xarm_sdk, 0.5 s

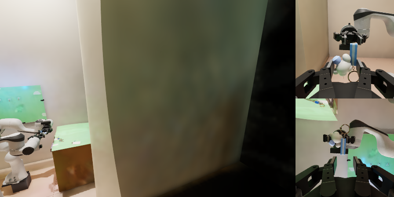R 348 -82 789, -1 100 -4, -100 -1 -2, 34. L 369 13 750, -1 -100 -3, -100 1 4, 43. Camera 803 -1714 1476, 41 88 -24, 91 -42 0
right.set_servo_cartesian([348.5, -81.9, 789.0, -150.6, 87.3, -59.8])
right.set_gripper_position(342)
left.set_servo_cartesian([369.1, 12.9, 750.5, 126.6, -87.1, -37.0])
left.set_gripper_position(435)

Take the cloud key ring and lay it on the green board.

right.set_servo_cartesian([348.7, -73.7, 790.7, -103.9, 88.1, -13.7])
right.set_gripper_position(343)
left.set_servo_cartesian([367.5, 2.1, 749.4, 75.8, -89.7, 14.0])
left.set_gripper_position(42)
